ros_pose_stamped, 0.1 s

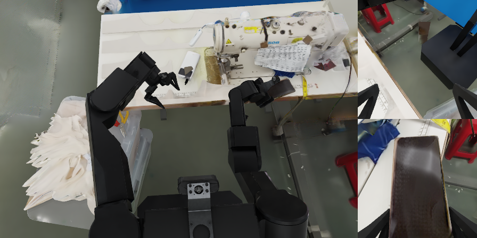R 541 -369 22, 23 -67 -71, -95 -32 -1, 71. L 505 63 120, -49 -59 -65, -77 64 0, 99. Camera 8 39 1108, 37 -1 -93, -6 -100 -2
right_pose: {position: {x: 0.5407, y: -0.3692, z: 0.0224}, orientation: {x: 0.751, y: -0.539, z: 0.312, w: 0.220}}
right_gripper: {position: 0.0713}
left_pose: {position: {x: 0.5051, y: 0.0628, z: 0.1203}, orientation: {x: 0.384, y: -0.822, z: 0.179, w: 0.381}}
left_gripper: {position: 0.0992}

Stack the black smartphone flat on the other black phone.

right_pose: {position: {x: 0.5416, y: -0.3714, z: 0.0226}, orientation: {x: 0.750, y: -0.540, z: 0.312, w: 0.221}}
right_gripper: {position: 0.0877}
left_gripper: {position: 0.0995}
